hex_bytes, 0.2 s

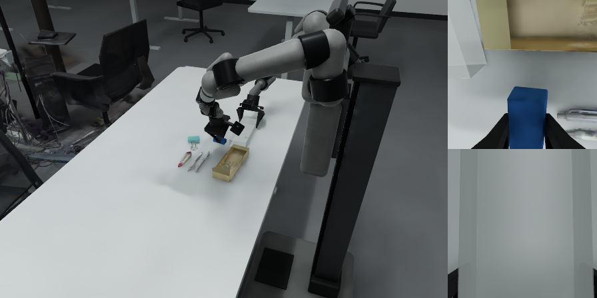R 110 850 1381, -17 87 -47, -94 0 33, 75. L -19 796 1183, 11 97 22, -46 24 -85, 24. Camera 870, 0 58 81, 100 0 0

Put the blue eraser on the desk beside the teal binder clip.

8008008008008008003E76B97AA88980977B63FD89
